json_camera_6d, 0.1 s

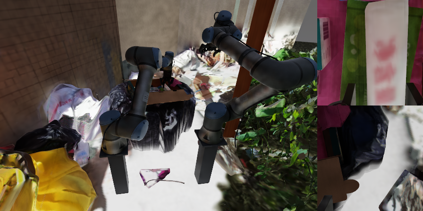R 347 -351 1224, -7 49 87, 99 -5 11, 88. L 69 -171 1593, -7 86 50, 93 -12 34, 48. Camera 1192, 0 -86 -52
{"right": {"position": [0.347, -0.351, 1.224], "rotation": [-0.101, -0.869, 0.485, 0.992, -0.052, 0.115], "gripper": 0.088}, "left": {"position": [0.069, -0.171, 1.593], "rotation": [-0.351, -0.494, 0.796, 0.933, -0.116, 0.339], "gripper": 0.048}}

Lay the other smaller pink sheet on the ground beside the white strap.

{"right": {"position": [0.347, -0.351, 1.224], "rotation": [-0.101, -0.869, 0.485, 0.992, -0.052, 0.115], "gripper": 0.088}, "left": {"position": [0.071, -0.197, 1.578], "rotation": [-0.351, -0.494, 0.796, 0.933, -0.117, 0.339], "gripper": 0.048}}
